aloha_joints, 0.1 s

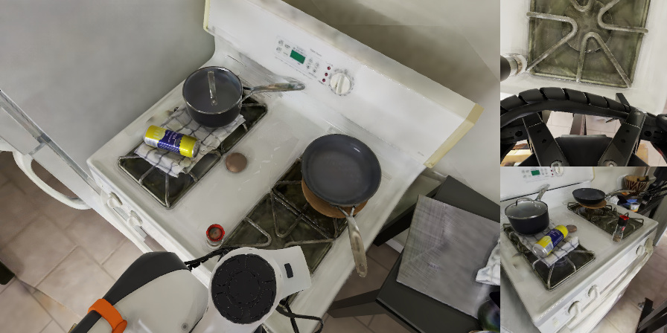R joints -5 -28 -9 -149 -1 132 -9, 424 -86 134, 19 3 -98, -6 -100 -4, 74. Camera 328 -118 827, 40 21 -89, 47 -88 1
[-0.081, -0.481, -0.155, -2.598, -0.016, 2.304, -0.158, 0.85]

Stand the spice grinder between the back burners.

[0.032, -0.618, -0.093, -2.763, 0.113, 2.534, -0.102, 0.82]
